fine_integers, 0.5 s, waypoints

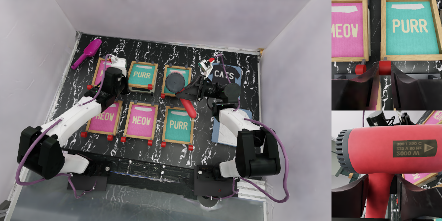R 305 -93 247, 14 99 7, 50 0 -87, 54. L 400 168 111, 75 -6 -66, -8 -100 0, 20. Camera 38 -43 856, 30 0 -95, 4 -100 1
30548,-9326,24705,-14922,-2901,-5279,5353,40048,16772,11067,28319,-1158,12817,1997

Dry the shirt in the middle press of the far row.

29666,-10922,25650,-14840,-3063,-5804,3452,39003,16939,7359,27971,-993,13518,1700
